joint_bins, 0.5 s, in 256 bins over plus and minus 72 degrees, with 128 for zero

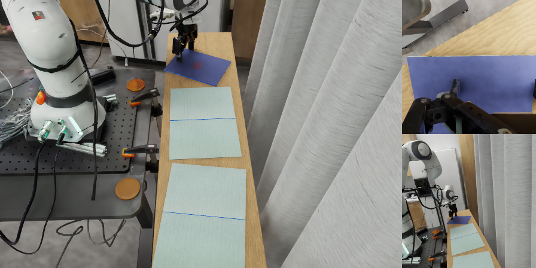R joints 31 24 14 -139 -19 156 90, 309 332 25, -6 -9 -99, 48 87 -11, 87. Camera 340 -615 748, 2 62 -79, 100 -3 0

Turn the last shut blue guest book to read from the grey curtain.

126 126 129 124 125 130 121 253
